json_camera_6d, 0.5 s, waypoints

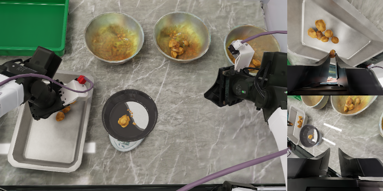R 190 -13 763, -55 -25 79, 83 -23 51, 29. L -280 48 802, 8 32 94, 37 87 -32, 15. Camera 848, 8 -37 -93
{"right": {"position": [0.190, -0.013, 0.763], "rotation": [-0.056, -0.940, -0.336, 0.832, -0.230, 0.505], "gripper": 0.029}, "left": {"position": [-0.280, 0.048, 0.802], "rotation": [0.926, -0.375, 0.048, 0.369, 0.871, -0.324], "gripper": 0.015}}

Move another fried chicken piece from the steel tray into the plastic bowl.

{"right": {"position": [0.190, -0.013, 0.762], "rotation": [-0.056, -0.940, -0.335, 0.832, -0.229, 0.505], "gripper": 0.030}, "left": {"position": [-0.265, 0.050, 0.783], "rotation": [0.910, -0.406, 0.080, 0.408, 0.850, -0.332], "gripper": 0.014}}
